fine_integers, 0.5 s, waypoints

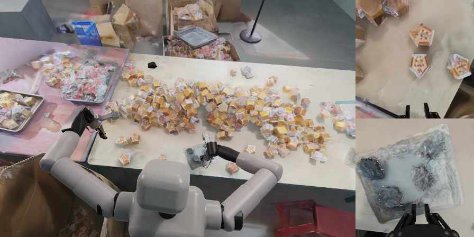R 402 -196 32, 12 2 -99, 14 -99 0, 17. L 456 482 146, 5 -10 -99, -88 -48 1, 29. Camera -116 -28 1276, 56 3 -83, 9 -100 2
40165,-19605,3158,-31198,-2209,-1936,1665,45570,48161,14559,26424,-15706,1496,2927

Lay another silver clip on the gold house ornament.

40238,-19368,1319,-31250,-1671,-1948,1666,45573,48139,14552,26419,-15709,1494,3010
